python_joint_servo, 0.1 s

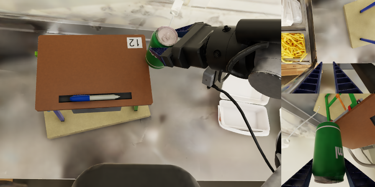R joints -71 -69 18 -111 -92 81 101, 447 -107 395, 44 50 -75, -74 67 1, 66. L joints -84 115 -59 -113 112 90 63, 299 387 308, 17 1 -99, 0 -100 -1, 27. Camera 142 10 878, 32 -13 -94, 1 -99 14
right.servo_j([-1.233, -1.196, 0.306, -1.934, -1.606, 1.414, 1.755])
right.gripper.move(0.066)
left.servo_j([-1.472, 1.999, -1.028, -1.977, 1.948, 1.566, 1.107])
left.gripper.move(0.027)

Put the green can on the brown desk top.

right.servo_j([-1.271, -1.151, 0.332, -1.959, -1.584, 1.410, 1.792])
right.gripper.move(0.025)
left.gripper.move(0.028)
